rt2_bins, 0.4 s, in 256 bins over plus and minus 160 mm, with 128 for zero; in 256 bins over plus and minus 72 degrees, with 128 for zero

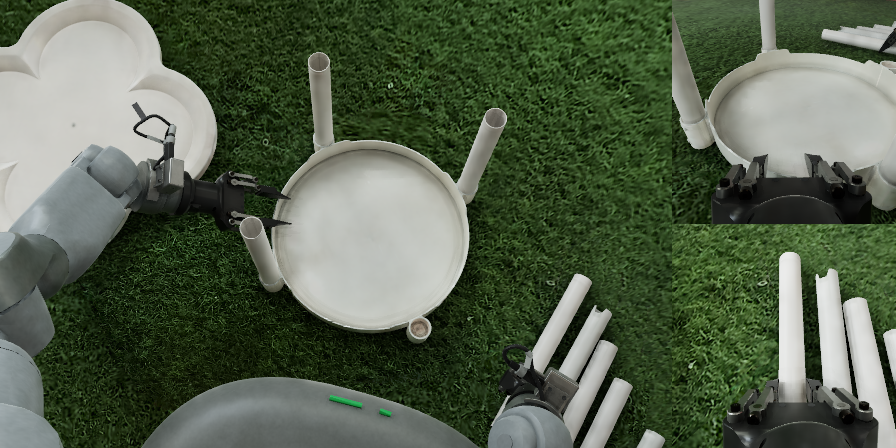R 339 -229 12, 46 -11 -88, -24 -97 0, 28. L 462 219 37, 28 -78 -56, -94 -34 0, 41. Camera 120 20 1244, 27 9 -96, 31 -95 0

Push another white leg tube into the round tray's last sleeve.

0 129 128 163 126 123 132 255 128 128 128 128 128 128 144
